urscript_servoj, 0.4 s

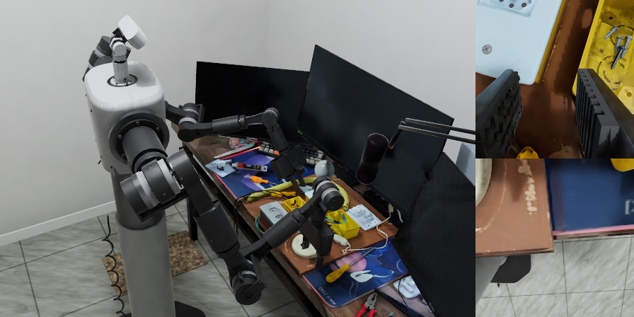R joints -70 76 99 -108 13 131 -6, 471 -416 97, -2 0 -100, 2 -100 0, 80. L joints 32 105 113 48 -31 -77 -142, 598 -83 104, 26 -50 -83, -91 -41 -4, 27. Camera -205 -1456 1307, 31 77 -56, 93 -37 0
servoj([-1.2237, 1.3234, 1.7317, -1.8803, 0.2255, 2.2788, -0.1048]) # right
rq_move(0) # right
servoj([0.5570, 1.8275, 1.9757, 0.8323, -0.5479, -1.3463, -2.4827]) # left
rq_move(169) # left

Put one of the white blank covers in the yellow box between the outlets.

servoj([0.6259, 1.7333, 1.9208, 0.9042, -0.4630, -1.2738, -2.6794]) # left
rq_move(168) # left
